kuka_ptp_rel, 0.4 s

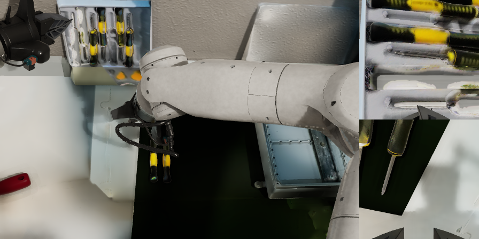R joints 8 -67 -35 -88 -36 -24 39, 508 -31 73, 34 14 -93, -31 95 4, 21. L joints 54 -63 -70 -73 38 -29 -37, 644 116 187, 66 -67 -33, -36 10 -93, 0. Camera -5 -7 922, 50 -10 -86, -5 -99 9

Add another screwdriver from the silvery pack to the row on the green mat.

R: PTP_REL {A1 -8.75, A2 -13.08, A3 -0.65, A4 3.42, A5 -18.87, A6 38.91, A7 15.68}
R: GRIP(20.1)
L: GRIP(0.2)
